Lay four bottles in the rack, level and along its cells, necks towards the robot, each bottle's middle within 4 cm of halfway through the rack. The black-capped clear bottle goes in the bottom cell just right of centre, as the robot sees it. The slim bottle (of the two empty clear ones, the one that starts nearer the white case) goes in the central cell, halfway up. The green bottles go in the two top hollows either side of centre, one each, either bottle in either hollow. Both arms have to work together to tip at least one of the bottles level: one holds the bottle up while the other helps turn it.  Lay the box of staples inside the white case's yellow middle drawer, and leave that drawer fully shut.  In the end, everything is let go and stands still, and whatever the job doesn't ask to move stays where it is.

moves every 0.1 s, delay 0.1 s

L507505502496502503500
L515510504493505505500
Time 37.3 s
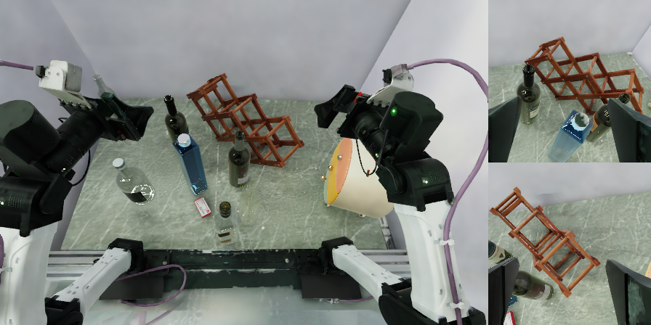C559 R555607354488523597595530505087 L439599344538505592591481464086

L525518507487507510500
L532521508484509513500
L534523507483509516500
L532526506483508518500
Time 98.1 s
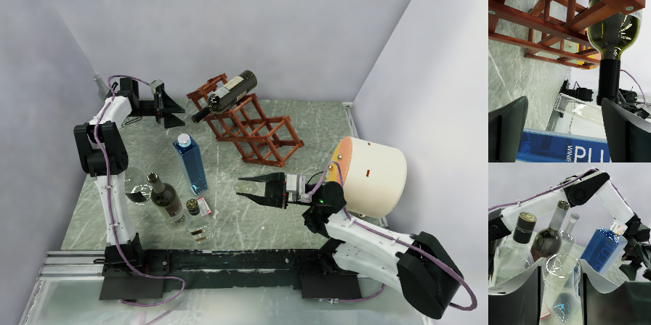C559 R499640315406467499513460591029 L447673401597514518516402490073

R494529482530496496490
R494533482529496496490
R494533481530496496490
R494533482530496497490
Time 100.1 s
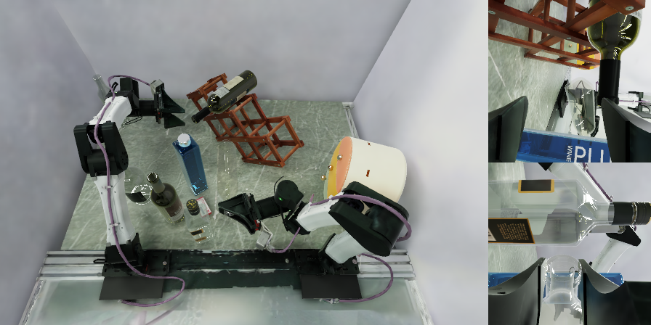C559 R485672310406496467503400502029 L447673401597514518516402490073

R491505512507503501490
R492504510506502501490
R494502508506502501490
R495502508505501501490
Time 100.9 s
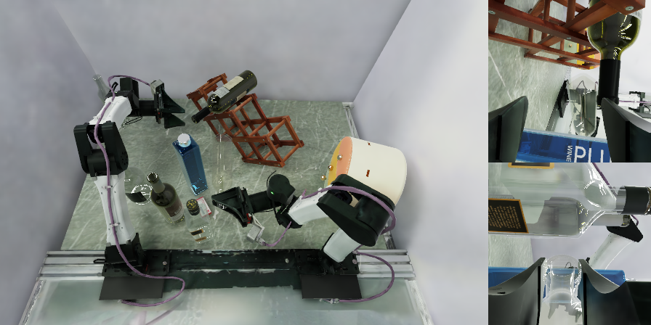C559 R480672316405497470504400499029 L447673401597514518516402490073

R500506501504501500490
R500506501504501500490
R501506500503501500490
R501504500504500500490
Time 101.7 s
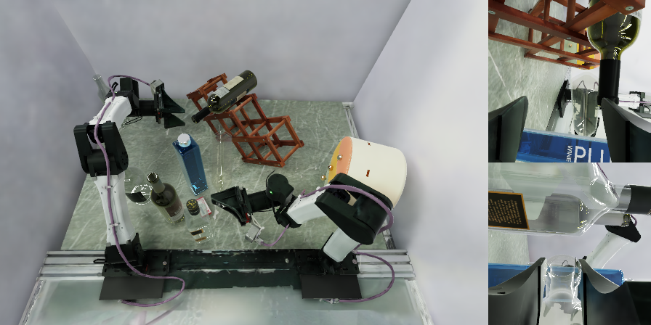C559 R480673317404497471505400494029 L447673401597514518516402490073

R501503499
R501503499
R501503499
R501503499
R501503499
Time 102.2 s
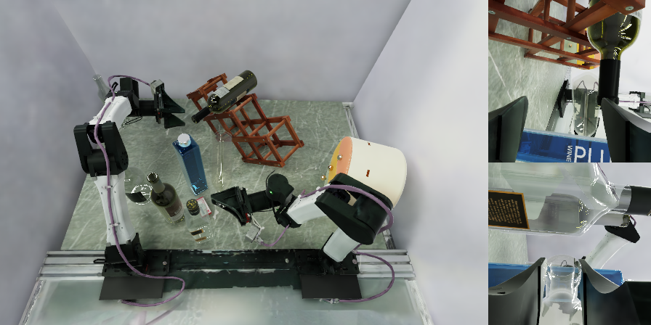C559 R480673317404497471505400494029 L447673401597514518516402490073

R501503499
R501502499
R501502499
hold
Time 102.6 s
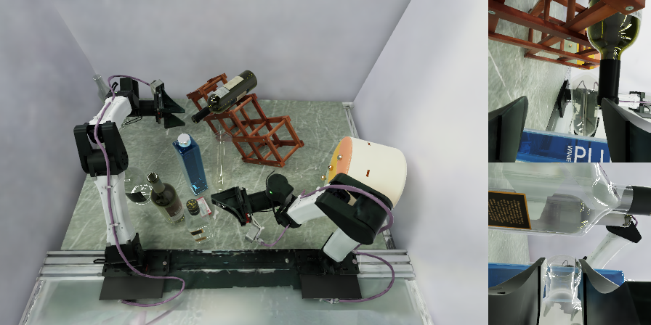C559 R480673317404498471504400494029 L447673401597514518516402490073

hold
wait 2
R501502502498500499490
R502505504497501499490
R502506508495502498490
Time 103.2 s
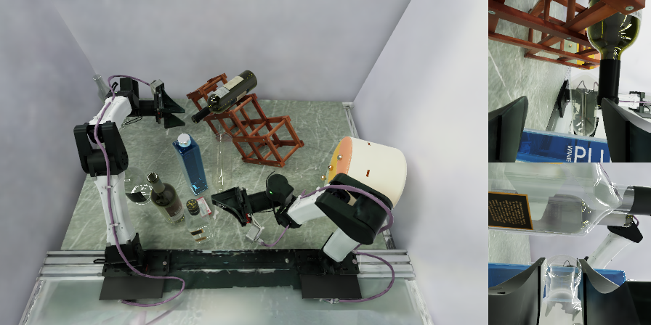C559 R480674317404498471504400495029 L447673401597514518516402490073

R501508511495504498490
R500506514496505498490
R498504514498505499490
R497502515500505500490
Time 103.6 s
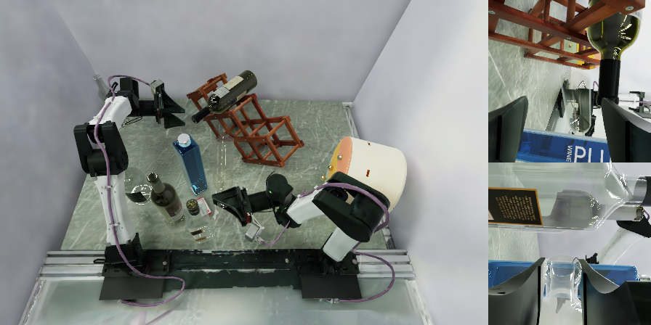C559 R480676318404499473501400500029 L447673401597514518516402490073

R497500514500504500490
R495498514501503501490
R493494514503503502490
R490492515504503503490
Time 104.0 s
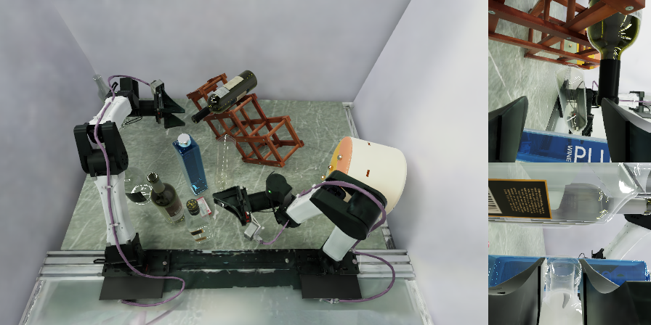C559 R480679320403501475498400502029 L447673401597514518516402490073

R491491514504503503490
R493490511504502503490
R494490509504501503490
R495490507504501503490
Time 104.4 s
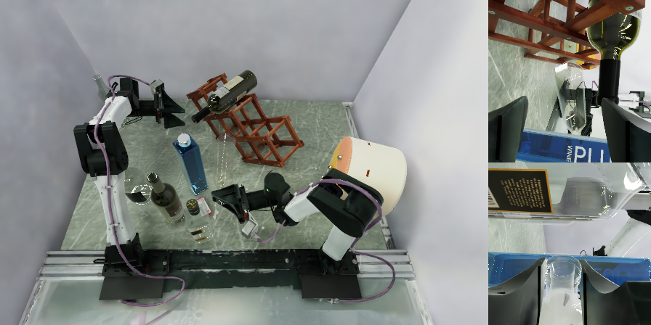C559 R479679322403501477498400502029 L447673401597514518516402490073

R495491507504501503490
R495491507504501503490
R496492506504501503490
R498494504503501502490
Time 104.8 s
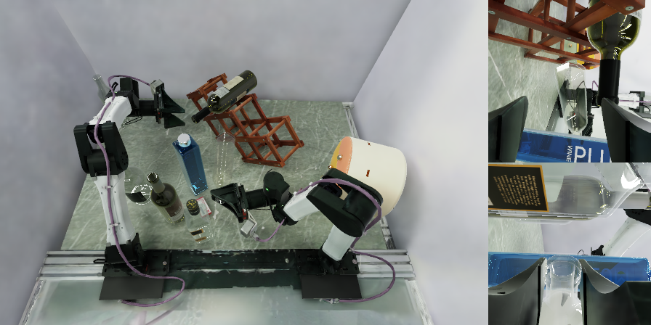C559 R478678323403500477499400501029 L447673401597514518516402490073

R500496502
R500497501
R500497501
R500497501
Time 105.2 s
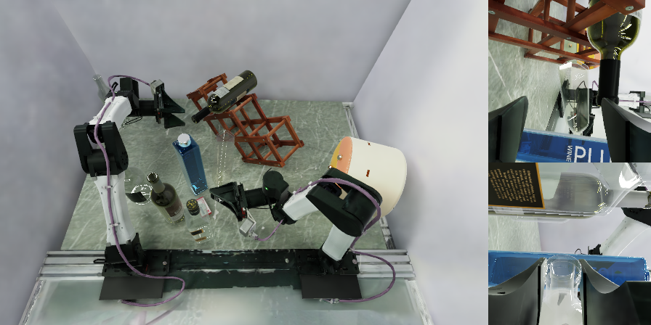C559 R478677323403500478500400499029 L447673401597514518516402490073

R500497501
R500498500
R500498500
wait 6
R498499502501501500490
R496499504501502501490
R495499506502503501490
R494500507502503501490
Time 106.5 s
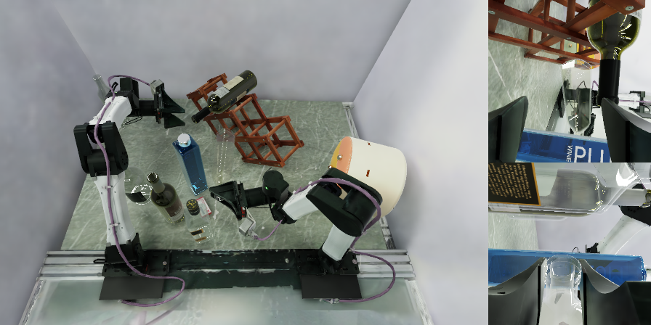C559 R477676324402499479501400498029 L447673401597514518516402490073

R493502508501503500490
R493504508500503499490
R494504506
R495505506500503499490
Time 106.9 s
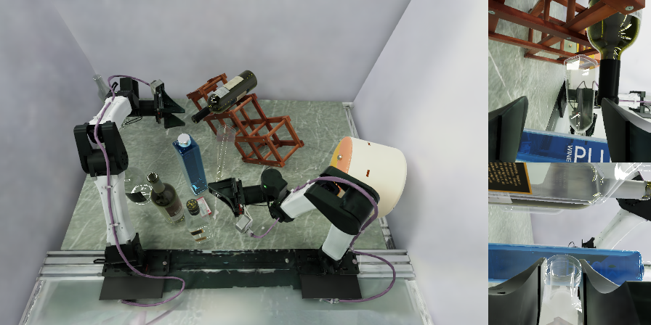C559 R476675327402498482503400496029 L447673401597514518516402490073

R495507507499503498490
R494508508498503498490
R494507506499502498490
R495507506498503498490
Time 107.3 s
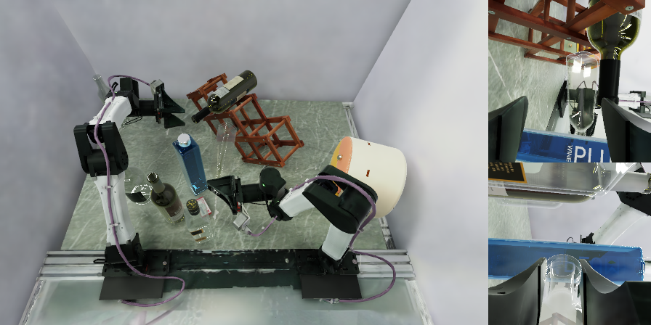C559 R475675330401497485503400495029 L447673401597514518516402490073

R495508506498503498490
R495509507497504498490
R495508506497503498490
R494508505497503498490
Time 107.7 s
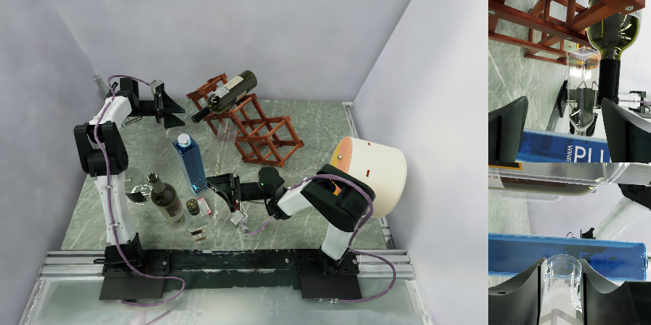C559 R474675332401497489503400494029 L447673401597514518516402490073

R493506505497502499490
R493506505497502498490
R494507505497502498490
R495507505497502498490
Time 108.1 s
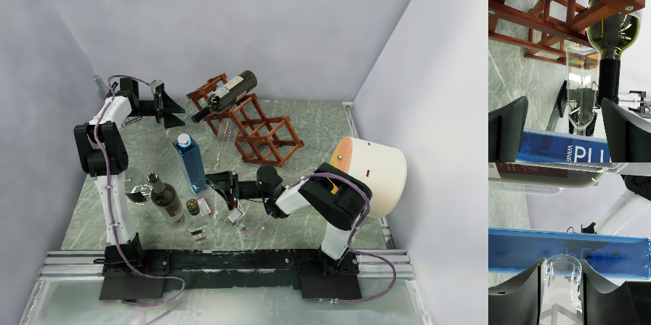C559 R473675335400497492503400494029 L447673401597514518516402490073

R496508505497502498490
R497509506497502498490
R498508507497502498490
R499508507497501498490
